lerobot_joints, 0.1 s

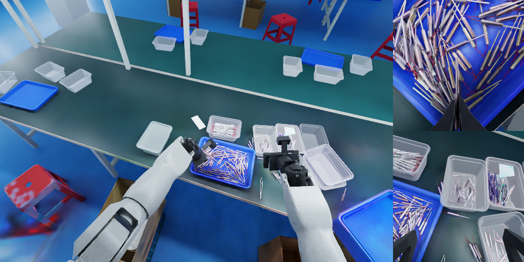R joints 6 -8 0 98 0 -39 0, 595 -278 219, 79 -7 -61, 1 -99 13, 89. L joints 27 14 -41 -57 -13 34 43, 638 36 83, 22 -37 -90, -88 -48 -2, 4. Torso joints -65. Base. Camera 160 59 946, 61 1 -79, 1 -100 0
{"right_j1.pos": 6.3, "right_j2.pos": -7.6, "right_j3.pos": 0.1, "right_j4.pos": 97.6, "right_j5.pos": -0.4, "right_j6.pos": -39.1, "right_j7.pos": -0.4, "right_grip.pos": 99, "left_j1.pos": 27.2, "left_j2.pos": 13.6, "left_j3.pos": -40.9, "left_j4.pos": -56.8, "left_j5.pos": -12.6, "left_j6.pos": 34.4, "left_j7.pos": 42.5, "left_grip.pos": 5, "t1.pos": -65.0, "forward.pos": 0.0, "left.pos": 0.0, "turn_left.pos": 0.0}

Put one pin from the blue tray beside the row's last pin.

{"right_j1.pos": 6.3, "right_j2.pos": -7.6, "right_j3.pos": 0.1, "right_j4.pos": 97.6, "right_j5.pos": -0.4, "right_j6.pos": -39.1, "right_j7.pos": -0.4, "right_grip.pos": 99, "left_j1.pos": 24.4, "left_j2.pos": 13.8, "left_j3.pos": -36.3, "left_j4.pos": -59.3, "left_j5.pos": -10.8, "left_j6.pos": 39.2, "left_j7.pos": 37.4, "left_grip.pos": 0, "t1.pos": -65.0, "forward.pos": 0.0, "left.pos": 0.0, "turn_left.pos": 0.0}
